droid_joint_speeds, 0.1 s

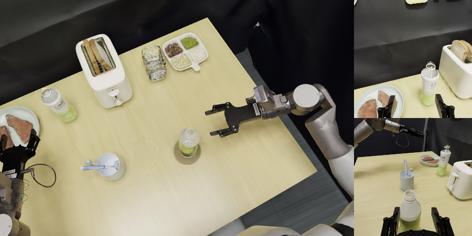R joints -7 45 9 -110 32 16 69, 370 -159 227, 27 93 -25, 96 -28 1, 57. L joints -8 26 -15 -108 -16 45 -27, 570 344 257, 94 -24 -26, -25 -97 -1, 70. Camera 179 53 966, 32 -16 -93, -45 -89 0

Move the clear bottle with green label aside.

[0.01, 0.00, 0.00, -0.01, 0.00, 0.04, -0.04, 0.20, 0.00, 0.00, 0.00, 0.00, 0.00, 0.00, 0.00, 0.00]
